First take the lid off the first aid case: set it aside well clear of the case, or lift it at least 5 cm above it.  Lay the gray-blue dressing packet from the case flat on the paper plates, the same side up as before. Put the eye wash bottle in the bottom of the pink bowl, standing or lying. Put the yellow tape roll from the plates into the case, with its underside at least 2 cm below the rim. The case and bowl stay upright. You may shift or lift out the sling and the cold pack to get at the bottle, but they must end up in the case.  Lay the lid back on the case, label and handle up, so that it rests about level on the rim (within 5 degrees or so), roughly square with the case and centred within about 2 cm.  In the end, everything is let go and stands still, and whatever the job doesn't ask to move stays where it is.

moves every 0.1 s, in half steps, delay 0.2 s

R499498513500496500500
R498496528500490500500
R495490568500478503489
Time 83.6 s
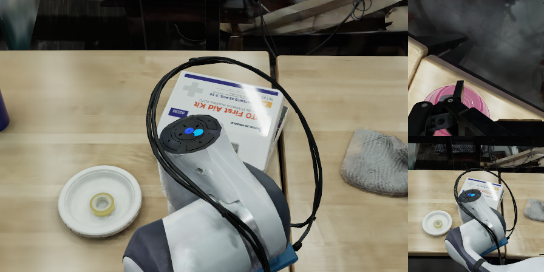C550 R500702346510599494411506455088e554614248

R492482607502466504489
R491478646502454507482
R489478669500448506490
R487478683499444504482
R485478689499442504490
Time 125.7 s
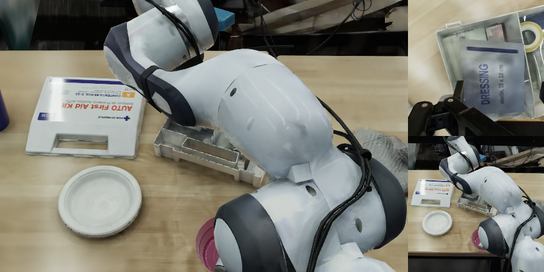C550 R495708450524597508579485440088e525635334

R501494501
hold
hold
hold
hold
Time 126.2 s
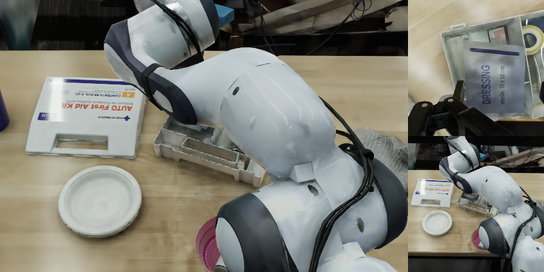C550 R494707451523597509580486442088e525635335

hold
R500512500497498494500
R499524501495496490500
R499540501492498490500
R496550502494498492500
R500544497494500495500
R507534495
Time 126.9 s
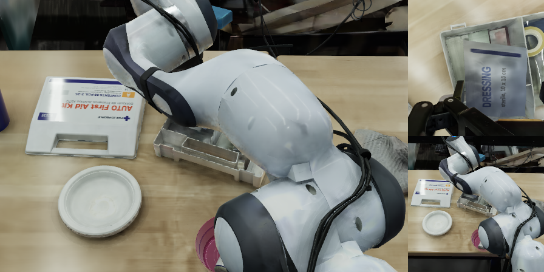C550 R495709451525596509581484444088e525635335

R514520491
R521512486501500501500
R525510485504500504500
R529508480506500508500
R526506478509498514500
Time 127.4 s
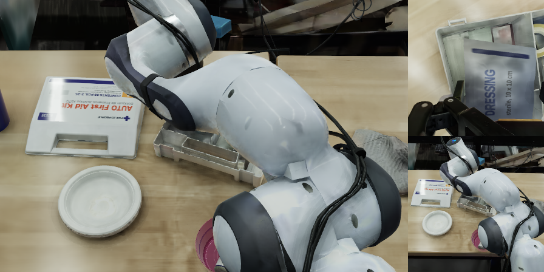C550 R496714451526596507581482444088e525636336

R517508475511496521500
R510510471510496522500
R507510469508496524500
R504508469505498518500
R503506470501500514500
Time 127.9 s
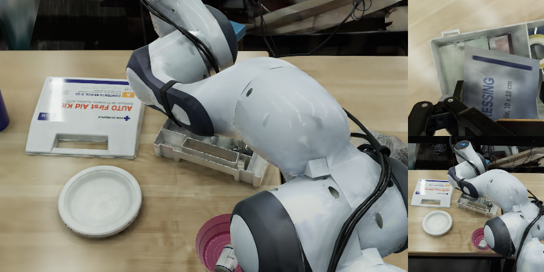C550 R499716452518597516584493446088e530631332

R500506473498500509500
R497506476496502507500
R496506480497502506474
R496506483497502506474
R501504487499502504477
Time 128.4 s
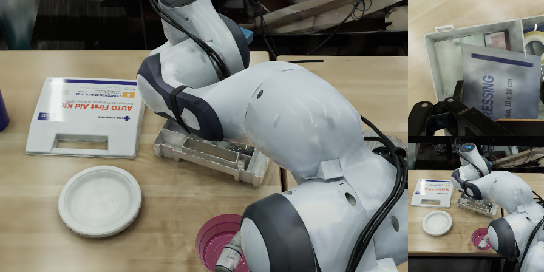C550 R500716450514597518585498447086e532627328

R501506490497500503481
R501496493499500501481
R501484496497500500482
R501456499
R503428500
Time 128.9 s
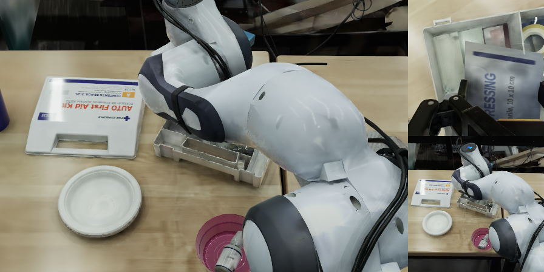C550 R499716448511598518584500446080e532626327

R503422500
R501426501
R500450503
R499474504
R499488504
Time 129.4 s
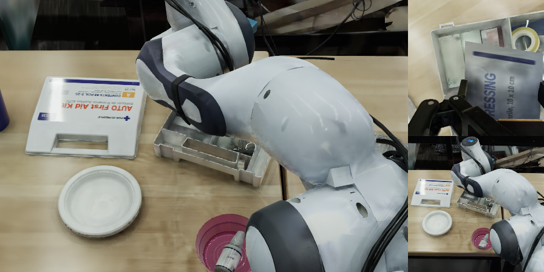C550 R500706448511598519584501446080e533624324

R497494506
R497492506
R497492506
R498492509
R496496510
